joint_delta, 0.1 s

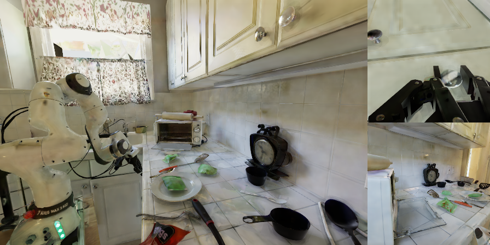R joints -95 -32 132 -151 -14 192 82, 429 260 -138, 44 -2 -90, 33 94 14, 32. Camera 130 -728 368, 55 82 -15, 83 -56 -2

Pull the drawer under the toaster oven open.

R536509494480513499512469
